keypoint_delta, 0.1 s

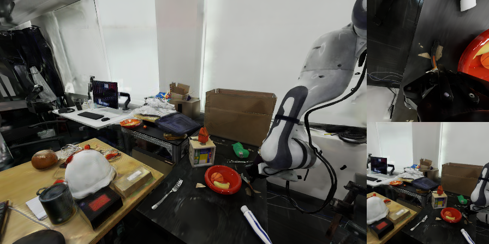R 344 503 514, -13 98 16, -98 -16 14, 0. Camera 565, 0 36 93, 100 -1 0

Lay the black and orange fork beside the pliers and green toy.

R502499497501499498501500498
